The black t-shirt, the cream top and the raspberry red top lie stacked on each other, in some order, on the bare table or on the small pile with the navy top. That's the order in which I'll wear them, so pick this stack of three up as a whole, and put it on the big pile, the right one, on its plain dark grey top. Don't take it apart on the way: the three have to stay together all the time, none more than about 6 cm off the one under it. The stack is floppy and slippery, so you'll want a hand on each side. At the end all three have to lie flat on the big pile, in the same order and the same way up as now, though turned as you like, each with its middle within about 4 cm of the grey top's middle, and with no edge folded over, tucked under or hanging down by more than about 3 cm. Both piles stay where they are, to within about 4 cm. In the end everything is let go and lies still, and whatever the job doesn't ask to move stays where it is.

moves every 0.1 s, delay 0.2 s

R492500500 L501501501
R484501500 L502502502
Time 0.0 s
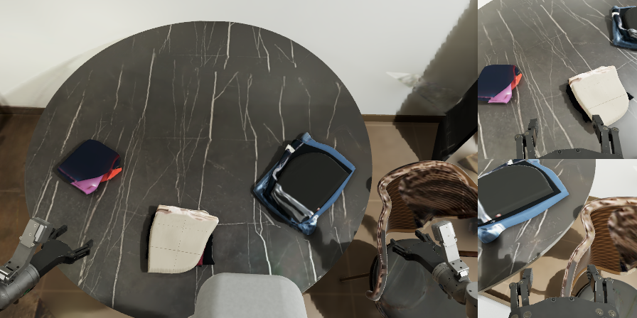C562 R624766330476561576595499532072e602743211 L409733319536558573589501455072e410725203

R471503501500498499500 L504504504500501501500e495489497
R463503501499497499500e492499491 L506506505499503501500e492485496
R450504501498494498500e493498490 L508512505497506503500
R441505500498491497500 L507514507498507503500
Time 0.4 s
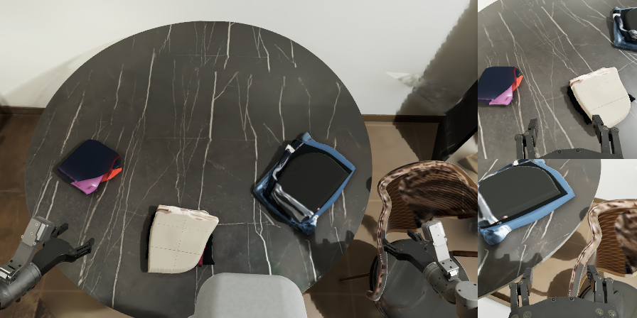C562 R617767331476561575595498532072e599744210 L409734321537558573589501454072e409723203

R437506501497488496492 L508516508497509504491
R437506501497487495492 L507518508497511506491e479478510
R438506501497484494488 L508520508496514507489e476473513
R438506501496482494493 L507523506495515507493
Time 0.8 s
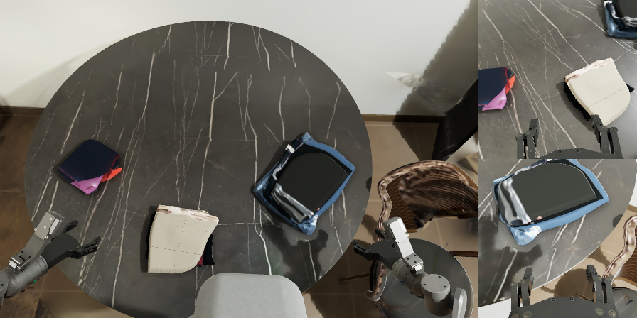C562 R594769331470565570590494544068e599743209 L412739324541562567583505445067e404718206

R439506501496480492490 L507524507495517508490
R438506502496479491493 L507525507495518509493
R439507502495477491489 L507527507494519509489e476473532
R439507502495476491492 L507528507494520510492e477472536
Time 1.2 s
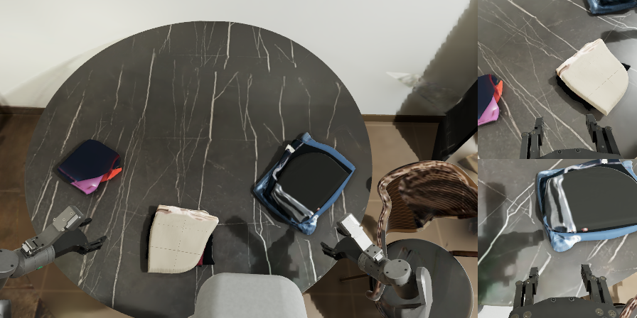C562 R573772331462572558577490563058e605742214 L415746327546569556570510429057e396710212

R443509503495475490489 L506531506493521511489
R443509503495475490492 L507531505493521511493
R446509504496475490491 L506531506494521510491
R446509504496475490494 L506532505494521510494
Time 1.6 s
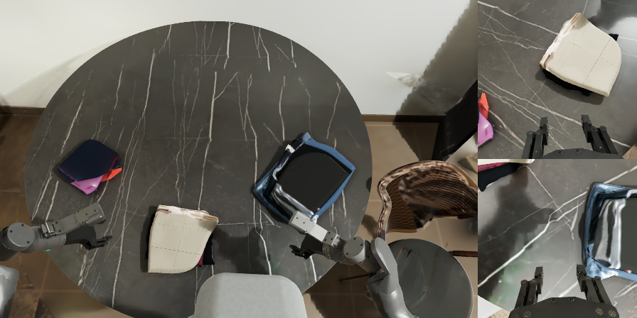C562 R545777330455582535547488588043e615740241 L418758331548581534542513410043e386700228

R448511504495475490493e484483579 L505534505494521511493
R448512504495475490500e476478577 L506534505494521511500
R450515506496475489500 L507538505494521511500
R447516505496475489500 L507541505493521511500
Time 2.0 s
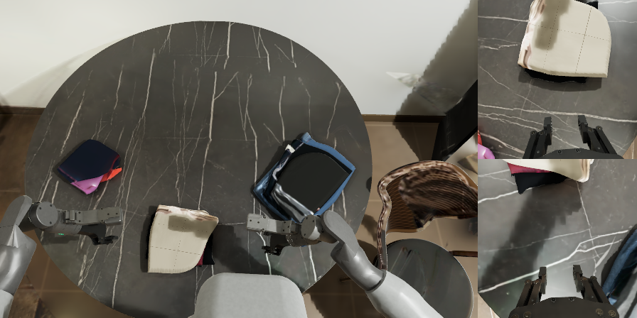C562 R526781330457589515517491598035e612737267 L420769333544589516515510402035e382694244

R454518504496481491500 L507539503494517509500
R462518504497486494500e459484536 L506536502496513507500
R473519503499492496500e473487523 L505531500497507504500e510488533
R482517504501497497500 L505526499498503502500e510488527
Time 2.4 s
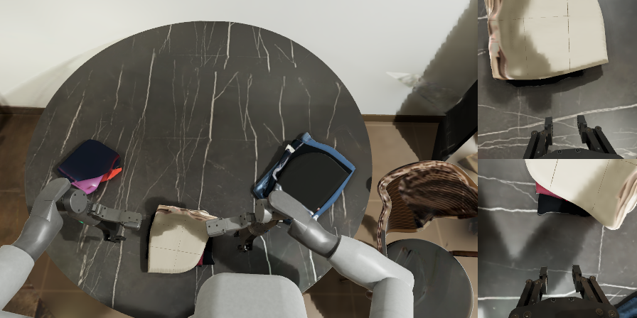C562 R506788331468595497483498598033e594731291 L423784336532595499486503401033e384688265

R488515501 L501518500
R492513499 L502514499
R497508499e499494505 L502508498
R499504499e501492506 L500504498
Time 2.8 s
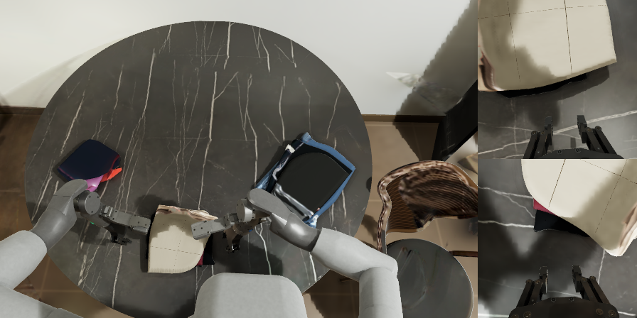C562 R497794332472596494476499597033e585729297 L425794337529596495479501402033e387685276

R503500503
hold
hold
hold
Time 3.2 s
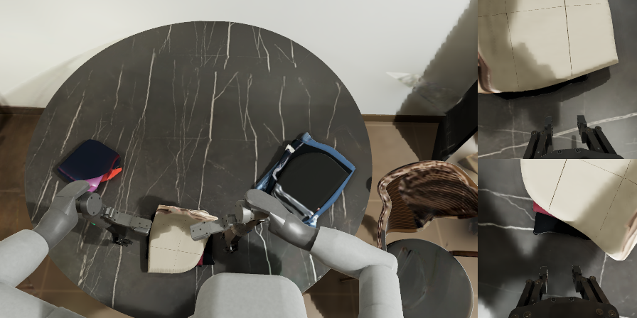C562 R496796331472596493476500597033e585727298 L425796336528596494479500402033e388685277

hold
R496506496499496501490 L501506502500501498490
R492512492499493502490 L502511505500502497490
R492519490499493502493 L500518505499502498493
R493522491499494502500e496500502 L500522505499502499500e513500525
R496523495499496501500e496498503 L499522502e513500522
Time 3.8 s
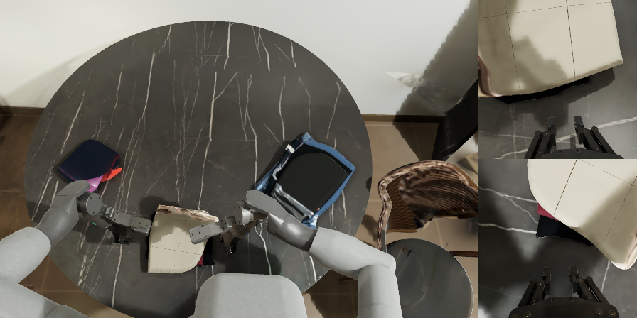C562 R495798330471595492471500596025e584728298 L426798337531595494478501402025e389686279

R501521500 L497521499
R500512500 L498513499
R500504498 L499505498
R499500500
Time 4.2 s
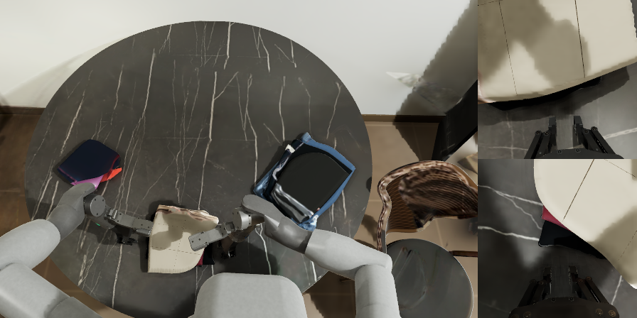C562 R493807328470595489465500594024e582728298 L426806339532595493476501403024e393686287

hold
R499502500 L500501500
R499503500 L500502500
R500503499 L500502500
R500503499 L500502500
